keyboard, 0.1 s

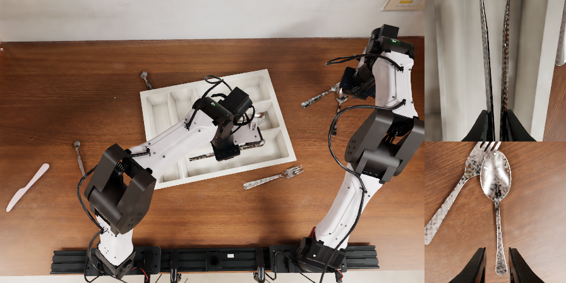R 419 780 449, 9 99 13, 92 -4 -39, 19. L 43 787 270, 21 98 0, 25 -5 -97, 14. Camera 882, 0 94 35, 100 0 0

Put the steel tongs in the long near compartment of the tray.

R> d2 f1 w1 L> d2 f1 s1 e1 x14
